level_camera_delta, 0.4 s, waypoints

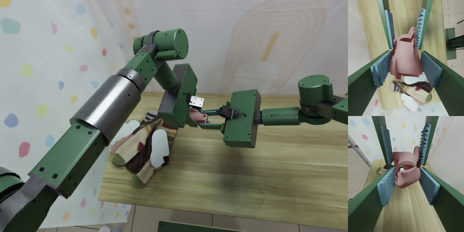R 31 585 269, -84 49 23, 28 1 96, 39. L -3 573 276, 33 94 -9, -28 0 -96, 49. Camera 817, -10 89 44, 99 12 0

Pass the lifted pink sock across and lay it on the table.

R500500500500500500496 L500500500500500500537
